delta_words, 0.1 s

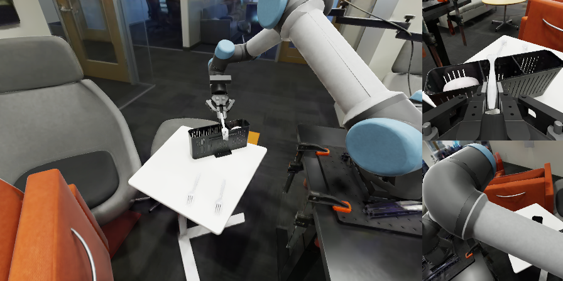R 57 469 785, 9 48 -87, -99 0 -11, 11. Camera 593, 1 61 79, 100 -2 0

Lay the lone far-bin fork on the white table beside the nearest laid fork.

R up 5 near 1 tipaway 0 close 11
